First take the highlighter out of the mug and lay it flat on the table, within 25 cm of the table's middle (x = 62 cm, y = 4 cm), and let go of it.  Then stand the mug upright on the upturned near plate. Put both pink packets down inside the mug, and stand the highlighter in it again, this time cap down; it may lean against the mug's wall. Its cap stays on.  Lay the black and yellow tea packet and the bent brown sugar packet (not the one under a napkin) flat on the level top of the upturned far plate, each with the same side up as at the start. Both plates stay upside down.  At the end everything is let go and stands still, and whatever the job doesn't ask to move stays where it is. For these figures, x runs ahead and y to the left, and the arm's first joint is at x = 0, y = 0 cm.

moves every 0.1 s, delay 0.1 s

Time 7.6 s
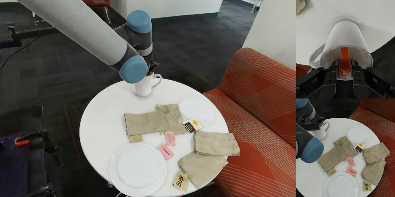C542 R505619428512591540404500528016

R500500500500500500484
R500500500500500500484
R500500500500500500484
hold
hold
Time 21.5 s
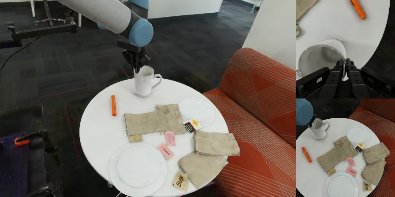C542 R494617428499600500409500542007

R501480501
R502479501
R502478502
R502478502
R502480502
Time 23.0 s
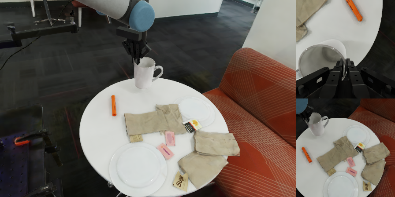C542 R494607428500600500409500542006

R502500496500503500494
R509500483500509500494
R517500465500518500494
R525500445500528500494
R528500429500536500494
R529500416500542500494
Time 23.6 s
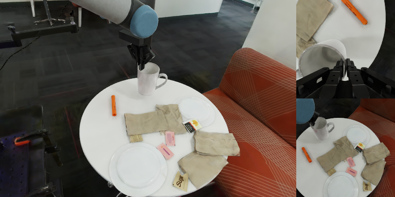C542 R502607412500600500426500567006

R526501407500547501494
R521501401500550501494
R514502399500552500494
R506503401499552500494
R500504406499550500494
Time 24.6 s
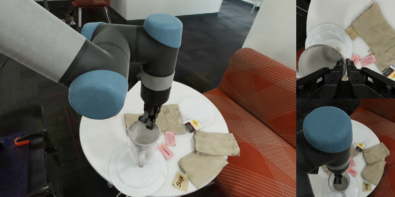C542 R508608338500600500552500585006

R496503487500507500494
R498502496
R498501498
R498501499
R498502499
hold
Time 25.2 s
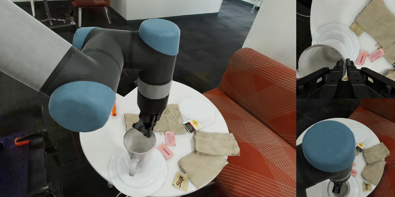C542 R508609335500600500557500582006

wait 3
R501505500
R503515500
R504519501
R502514501
R500505501
hold
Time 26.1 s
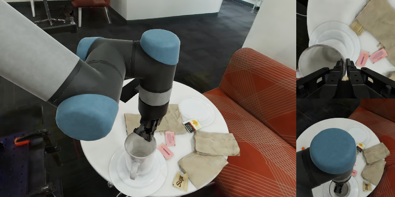C542 R508614335500600500558500582006

hold
hold
R500501500500500501537
R500501500500500501537
R500501500500500500536
R501500500500500500523
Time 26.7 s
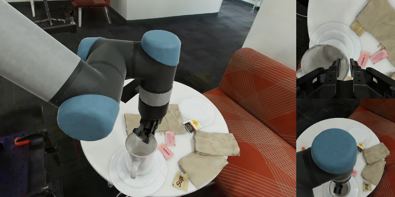C542 R508614335500600500558500582034

R500500500500500500510
hold
hold
hold
hold
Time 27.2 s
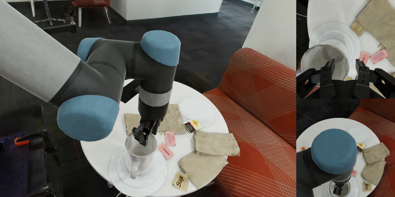C542 R508614335500600500558500582043

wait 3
R500493500
R500487500
R501483500
R501483500
R501483500
R501482500
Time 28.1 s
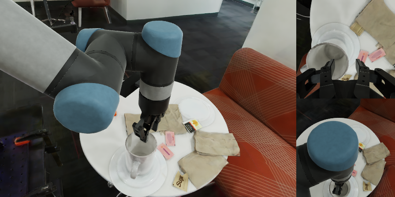C542 R508608335499600500558500582043

R501482500
R501482500
R500488500
R501494500
hold
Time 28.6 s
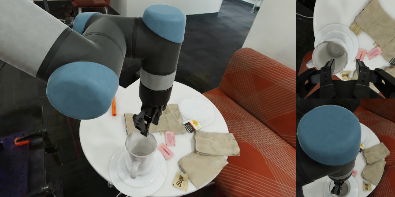C542 R508602335500600500558500582043

hold
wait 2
R506501514504501503500
R516502544511505510500
R524503571517508518500
R521503568515508518500
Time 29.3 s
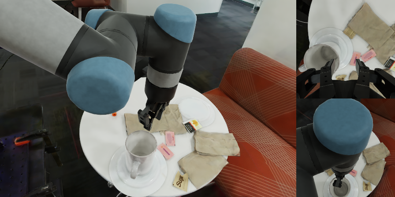C542 R513602348490599511562498579043

R511502538508504510500
R502502511502502503500
hold
hold
hold
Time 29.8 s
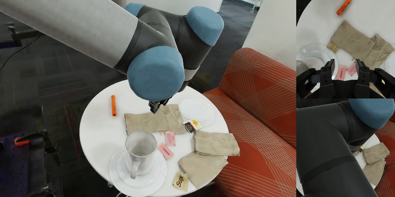C542 R515602357481597518565498576043

R505511496502501503500
R518534483507505509500
R532564466514510516500
R538584453519514520500
R533583452520514519500
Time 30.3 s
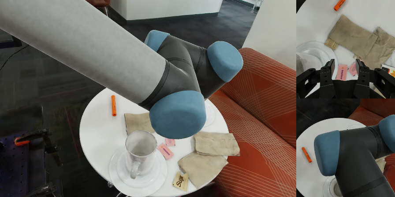C542 R524621348469589533572500569043

R522562464515511513500
R510531481507506506500
R503509494502502502500
hold
hold
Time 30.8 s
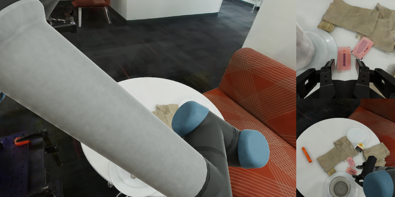C542 R530636339462580547579500562043

hold
hold
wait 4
R496500505500500500467
R492501509500500500467
R489501513500500500469
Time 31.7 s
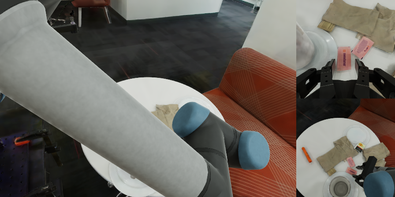C542 R529636340462579548579500562025

R489500514500500499485
R489499515
R491498512
R492498511
R492498511
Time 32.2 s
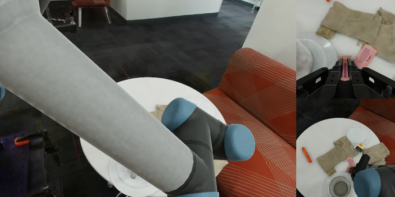C542 R525637345463580548579500561010

R492498512
R493498511
R493498509
R493498509
R494497508
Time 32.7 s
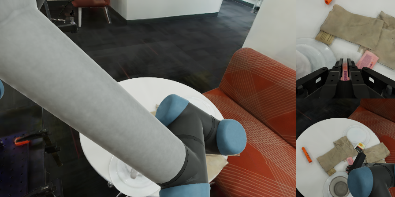C542 R522637348463580548579500561010

R495497508
R495498507
R495498507
R496498506
R497499505
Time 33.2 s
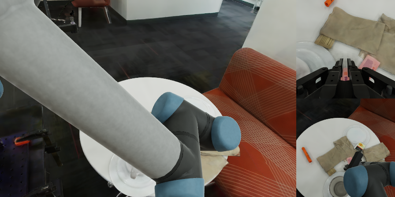C542 R520638350463580548579500561010

R499500503
R499501503
R499502502
R499502502
R498503502
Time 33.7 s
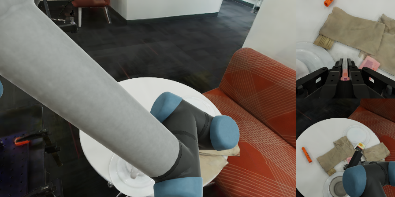C542 R520638351463580548579500561010

R498503502
R498503502
R499503502
R499503502
R498504502
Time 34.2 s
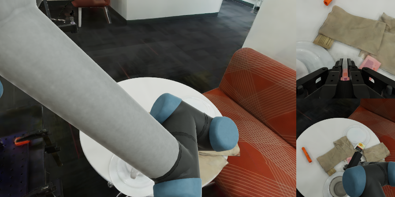C542 R520639351463580548579500561010

R498503502
R498504502
R499504502
R499503502
R498501502
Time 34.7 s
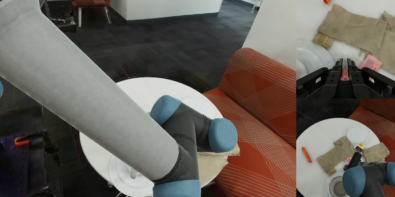C542 R520641351463580548579500561010

R498500502
R499500502
hold
R502500498
R503500495
R505500493
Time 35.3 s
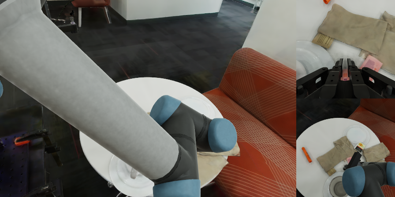C542 R520641351463580548579500562010

R505500493
R505500493
R504500493
R504501493
R504501493
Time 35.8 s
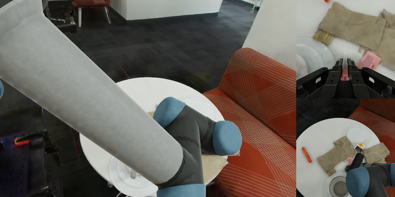C542 R522640348463580548579500562010

R504501494
R502495496
R500489498
R499488499
R500492499
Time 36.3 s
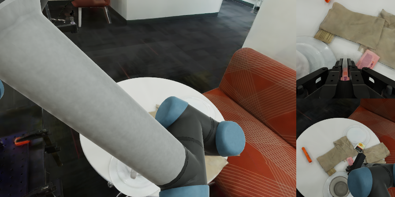C542 R522638348463580548579500562010

R501497499
R501498499
R501498499
R501498499
R501498499
R500499499
hold
R504499494500501500533
R508499490500501500533
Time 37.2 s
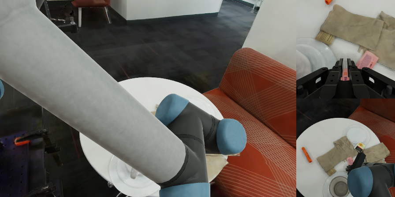C542 R522637347463580548579500561012

R510499487500500500531
R508500489500500500518
R507501490500500501505
R506502491
R505502492
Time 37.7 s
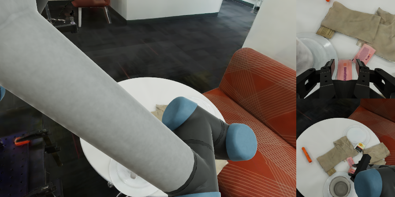C542 R527636343463580548579500561043

R504502493
R504502493
R504503493
R504503494
R503503495
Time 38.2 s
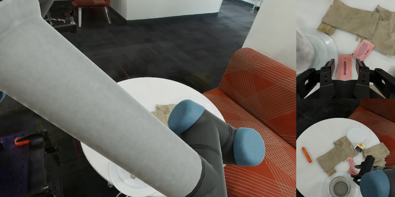C542 R529636340463580548579500561043

R503502495
R502502495
R502503495
R502503496
R502503496
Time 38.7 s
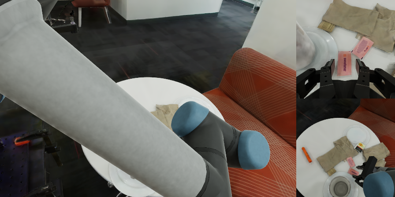C542 R530636338463580548579500561043

R502503497
R501503497
R501503497
R501503496
R501503496
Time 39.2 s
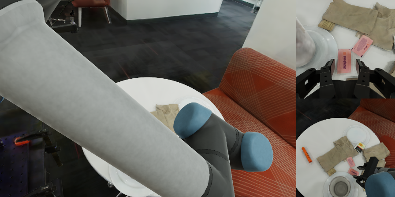C542 R531635337463580548579500561043

R501503497
R501503497
R501503497
R501503497
R501503497
